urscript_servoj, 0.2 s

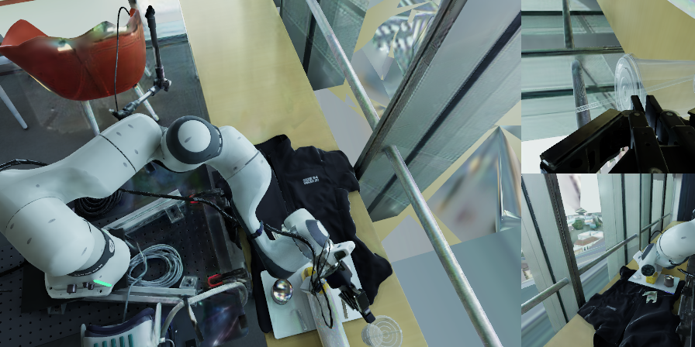R joints 38 93 -61 -93 -54 161 63, 667 -315 121, 37 -90 -22, -9 20 -98, 7. Camera 361 -319 1133, 11 44 -89, 97 -25 0
servoj([0.6562, 1.6159, -1.0691, -1.6262, -0.9487, 2.8110, 1.1041])
rq_move(235)

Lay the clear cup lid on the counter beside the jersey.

servoj([0.6799, 1.5825, -1.0467, -1.6596, -0.9863, 2.7958, 1.1276])
rq_move(255)
